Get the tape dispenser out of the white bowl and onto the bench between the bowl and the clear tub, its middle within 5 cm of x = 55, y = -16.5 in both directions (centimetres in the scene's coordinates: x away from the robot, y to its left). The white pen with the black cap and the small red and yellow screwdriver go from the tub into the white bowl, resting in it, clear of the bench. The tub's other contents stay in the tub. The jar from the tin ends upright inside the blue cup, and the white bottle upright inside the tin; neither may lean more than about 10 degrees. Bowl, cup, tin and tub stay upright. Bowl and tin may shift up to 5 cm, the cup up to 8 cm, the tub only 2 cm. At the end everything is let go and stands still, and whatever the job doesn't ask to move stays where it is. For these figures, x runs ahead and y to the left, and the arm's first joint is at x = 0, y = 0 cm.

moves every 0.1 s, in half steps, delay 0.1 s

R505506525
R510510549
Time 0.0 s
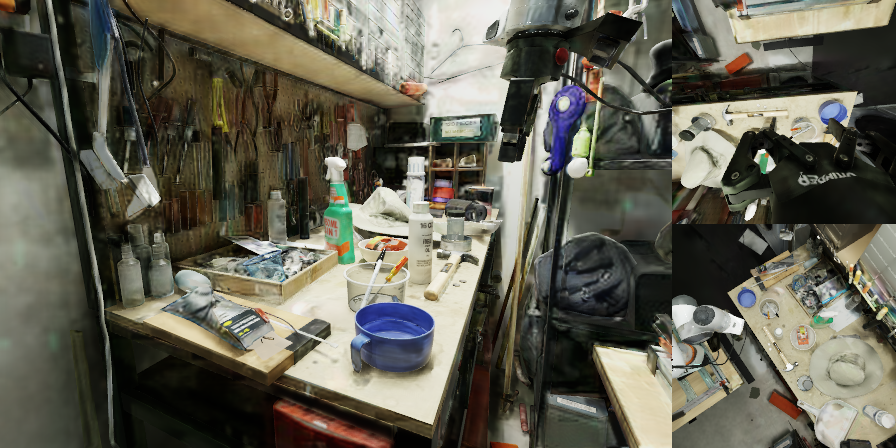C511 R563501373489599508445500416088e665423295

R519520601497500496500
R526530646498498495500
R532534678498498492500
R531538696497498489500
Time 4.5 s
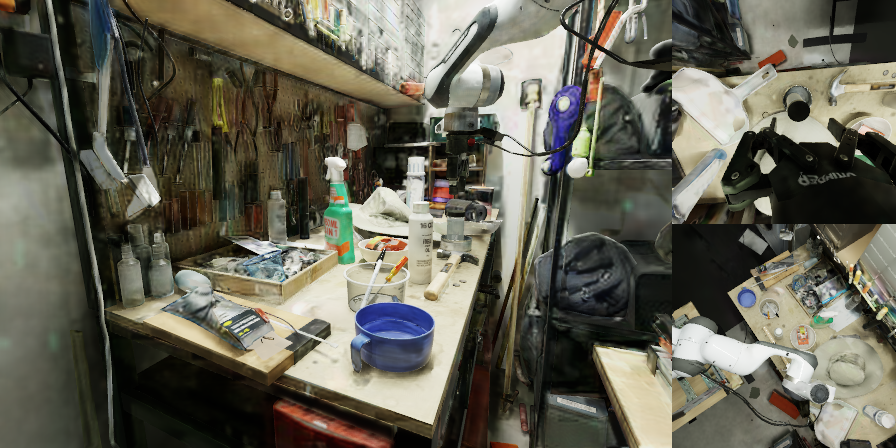C511 R584524482500600500446500416087e600430366

R494578503500502500494
R494602506
R495602509
R499590511
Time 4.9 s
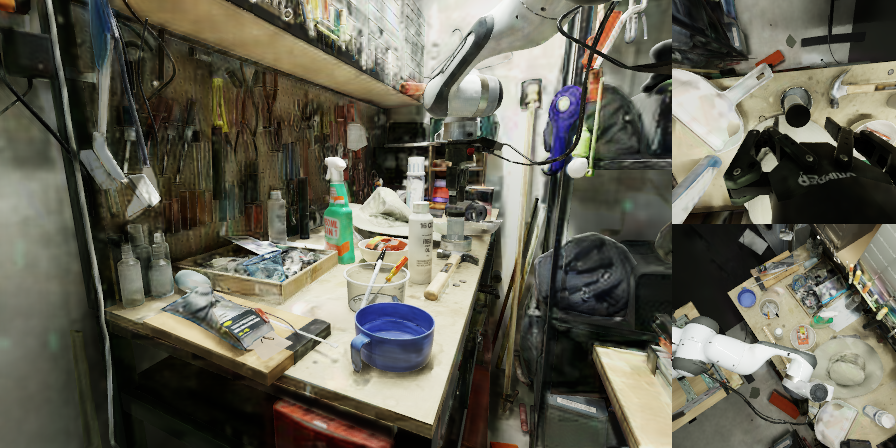C511 R583532481500600498445499417080e599431367

R502558510
R502532510
R500514509
R497508510
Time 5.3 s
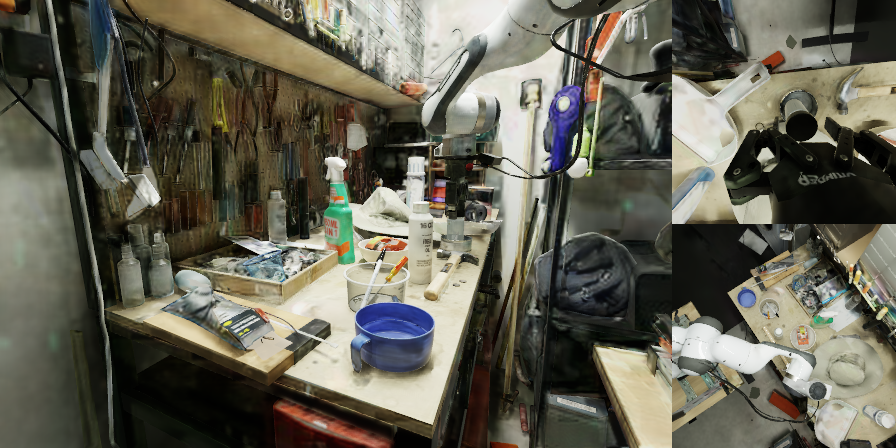C511 R584540481501600498444499417080e597434369

R498508508504498502460
R498508508504498502460
R498508508504496502460
R499508506504498502460
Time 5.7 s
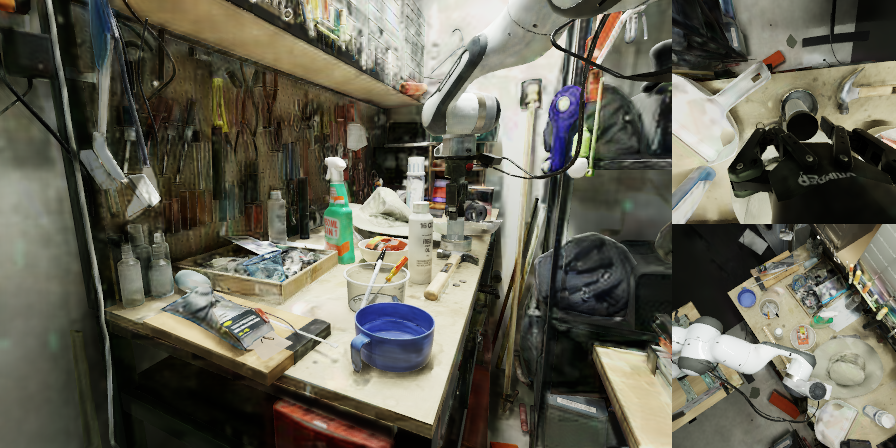C511 R584540481501600499445499417063e597434370

R498508504502498501460
R499506502502500501460
R499506502502500501460
R500506500500500500460
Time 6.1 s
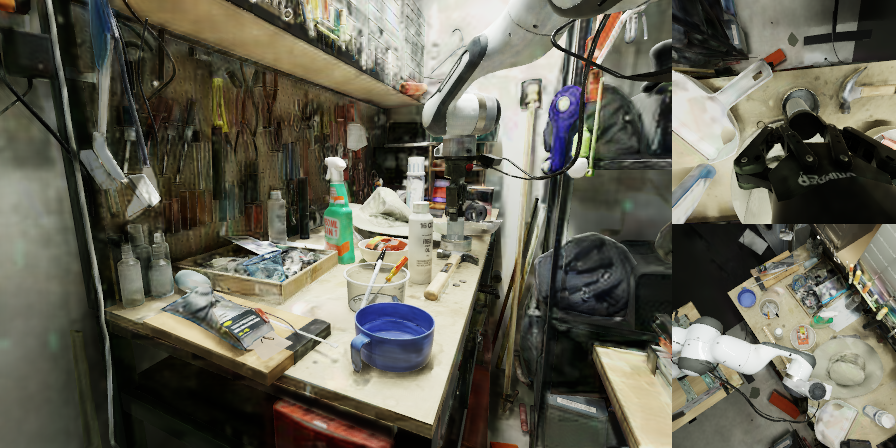C511 R583540482500600500445500416049e597434370

R500506500
R498506499
R500506500
R500506500
R500506500
R500506500
R500506500
R500506500
R500506500
R500506500
R500506500
R500506500
R500482500
R500458500
R501422498
R501386498
R500378487
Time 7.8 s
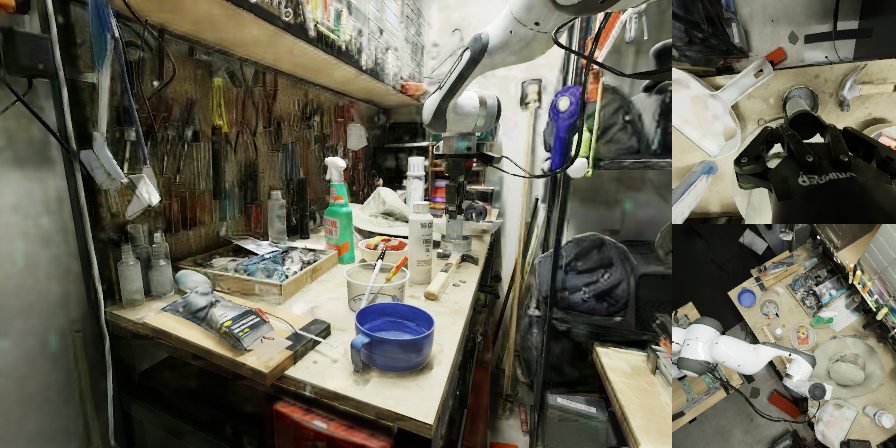C511 R583539482500600500445500416049e598433369

R503384477
R493412433
R483438393497504494490
R466460348497504494490
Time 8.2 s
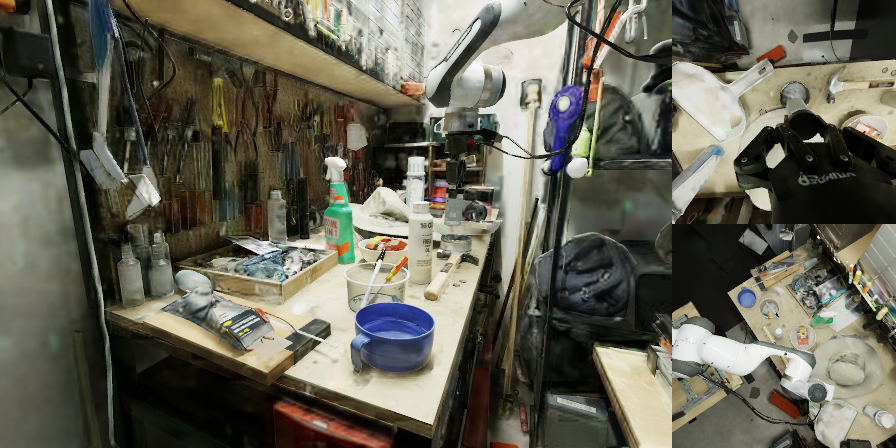C511 R581523480497600501447500415049e602427363

R460470317497504494490
R459474306499506497490
R464476301501506498490
R466476300500506500490
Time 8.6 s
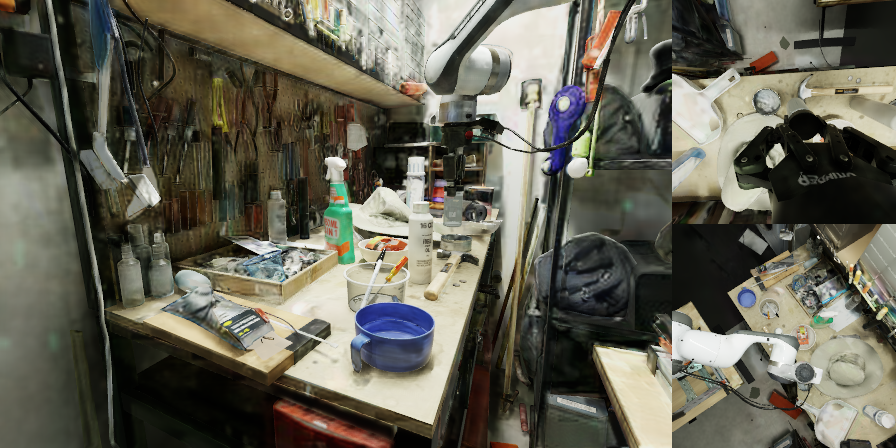C511 R573520458500600499447499415049e608418349

R467478303
R465478307502506501490
R465480311504506500490
R457484318504506500490
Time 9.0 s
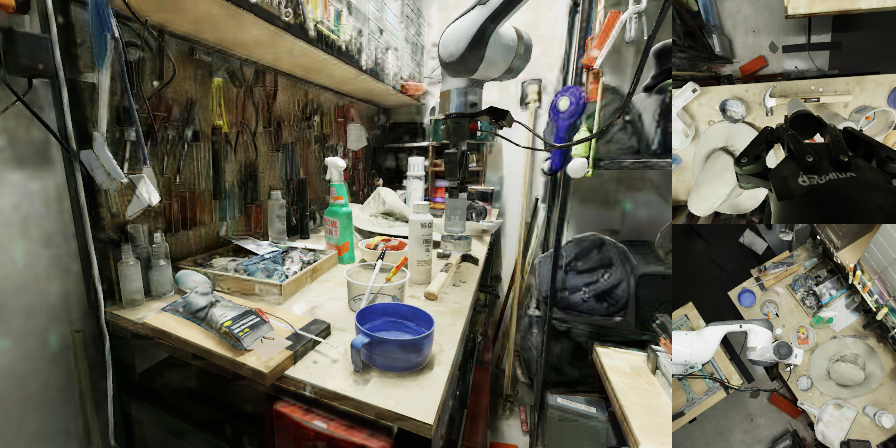C511 R565518431500600498447498415049e621411334

R451486324504506500490
R440490332504506500490
R433494341504506497490
R424498350504506497490
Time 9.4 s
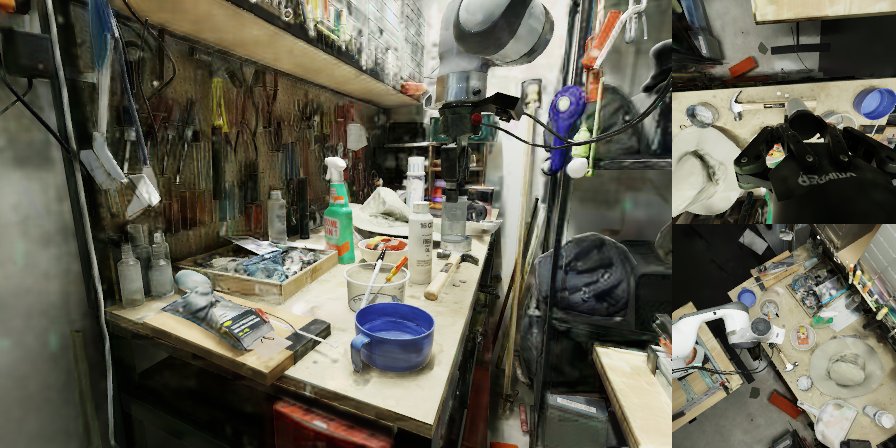C511 R554517404499600498448498415049e631409323

R416500360504506497490
R410502363504508497490
R405502365501508498490
R402502366500508500490
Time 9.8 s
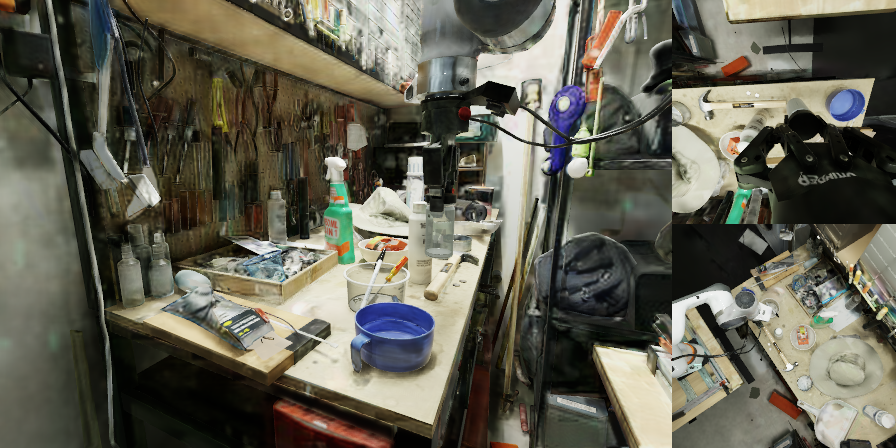C511 R540517381500600500448500414049e634409319

R403504368500508500490
R410510384498508499490
R418514399499508497490
R431524426497510496490
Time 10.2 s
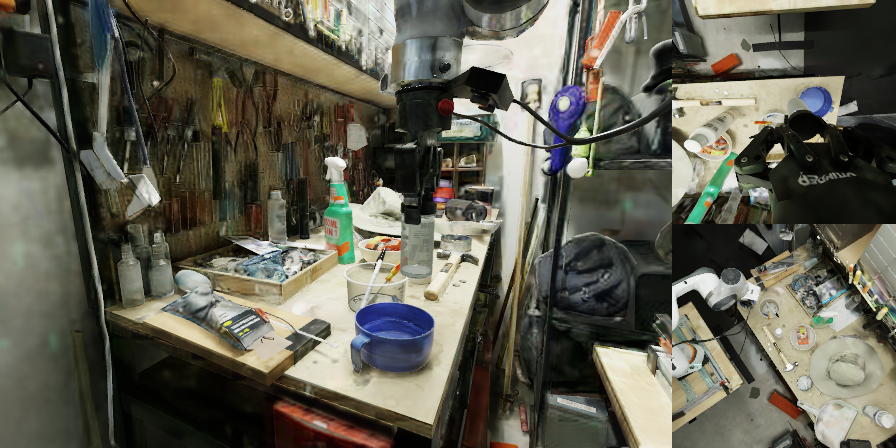C511 R527518360499600501449500414049e631409318

R441532445497510496490
R456540467497510496490
R470542484497508496490
R479528493499508497490
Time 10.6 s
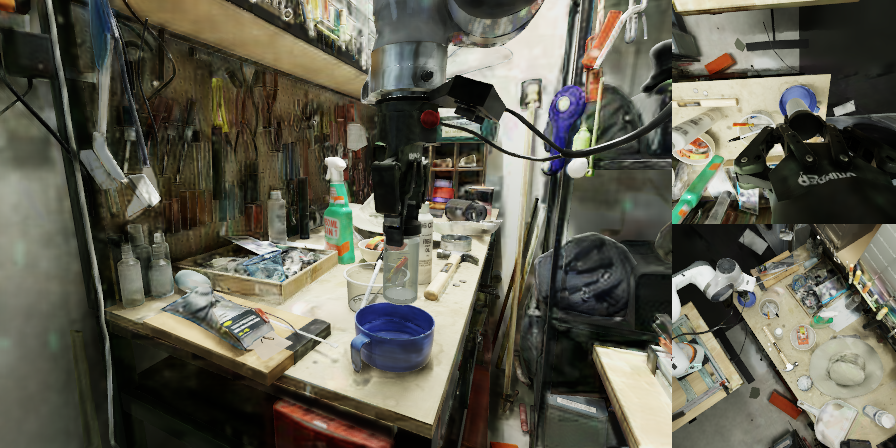C511 R520523352499600501448500414049e626409319

R485514499499508497490
R488502498499508497490
R489494499499508497490
R489492499499506497490
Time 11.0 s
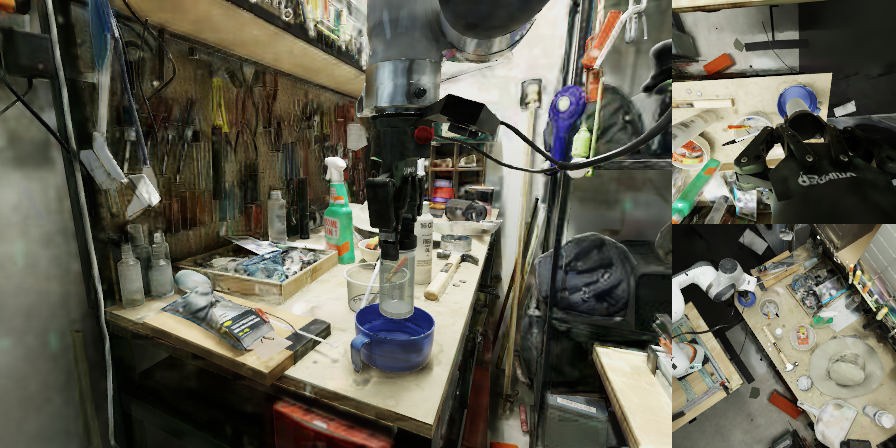C511 R519527351499600500448500415049e622409320

R490492497499506497490
R492494498
hold
hold
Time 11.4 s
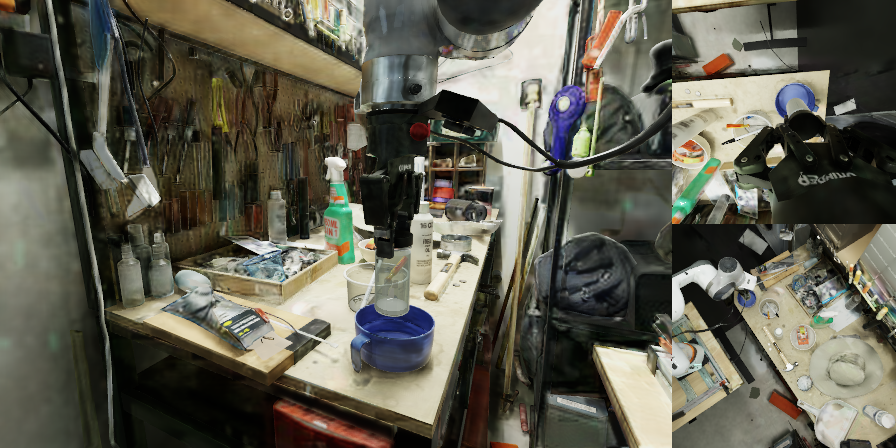C511 R517526351499600500446499416049e622409320

R504500505
R504500505
R504500502
hold
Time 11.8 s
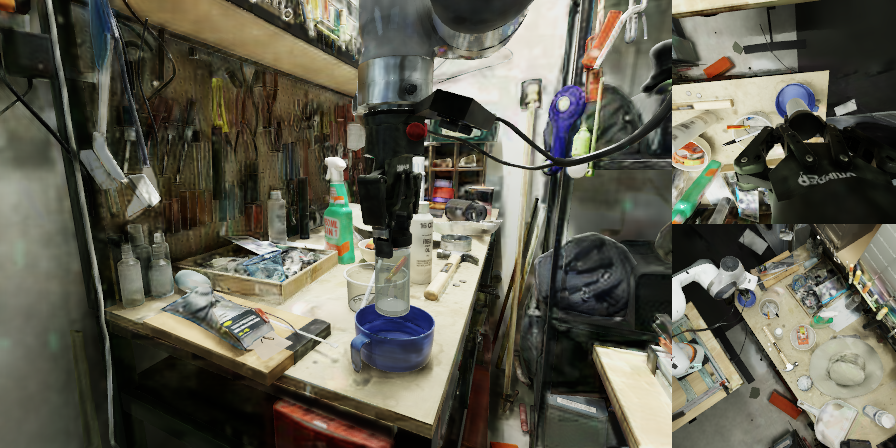C511 R517526351500600499445500416049e621409321

hold
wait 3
R502506501
R503512499
R502514496
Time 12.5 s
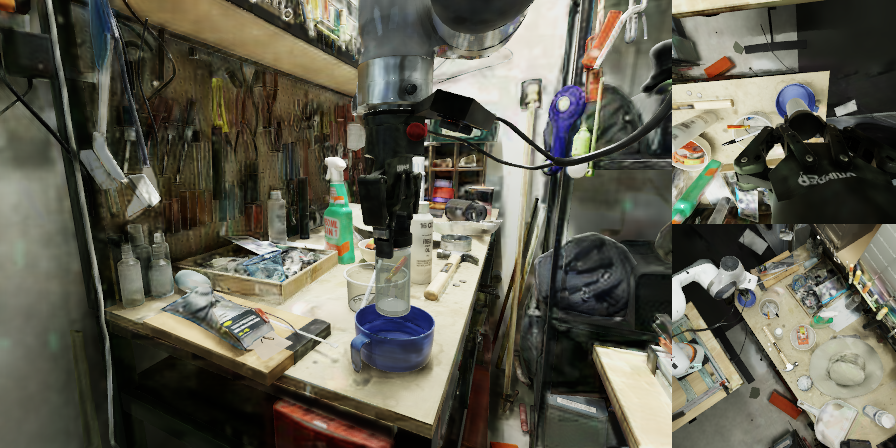C511 R517526351501600500446500416049e621409321

R502520496
R501522494
R501524494
R500524496
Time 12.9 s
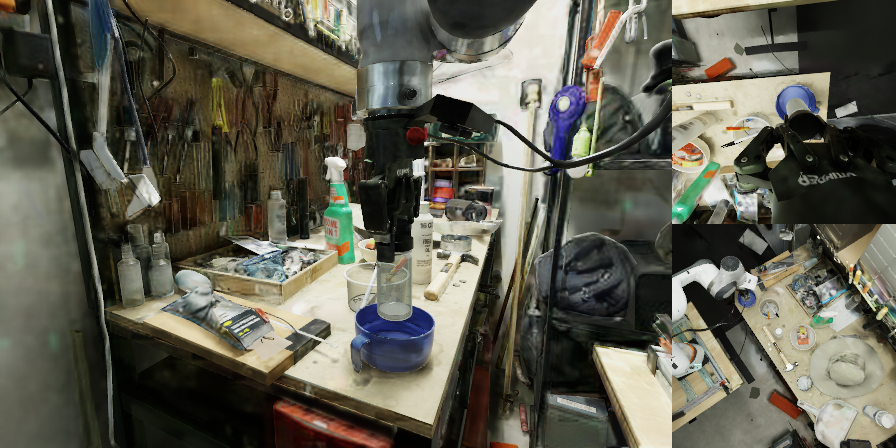C511 R518528350502600499446500416049e620409321

R497526496
R496524498
R496526498
R496526498502502505490
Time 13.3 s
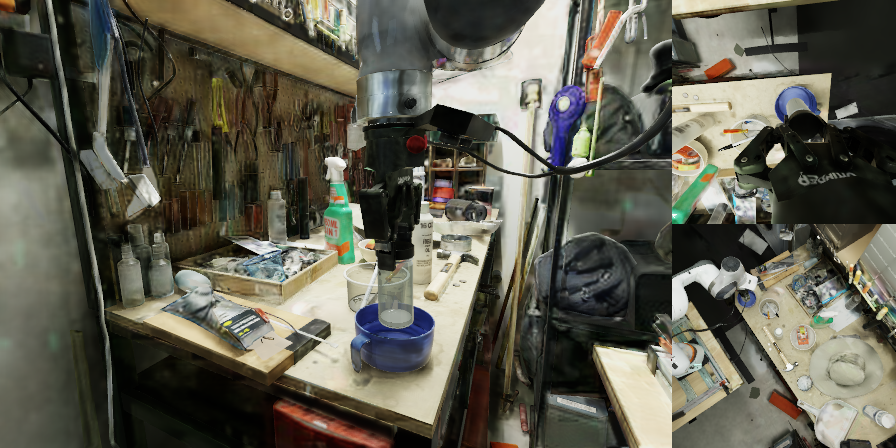C511 R518530350502600499446500416049e618409322

R498526499502502505490
R498526499
R498526499
R498524499
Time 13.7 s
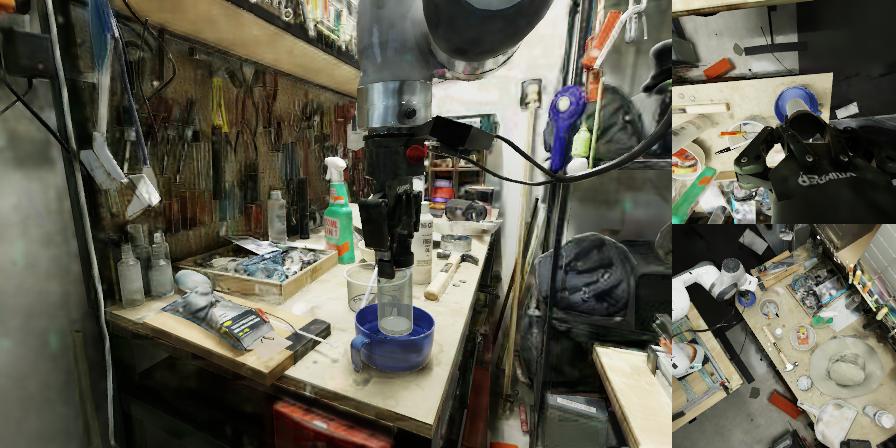C511 R518533350502600499446500416049e617409322

R498524499
R497526501
R497524501
R497526501
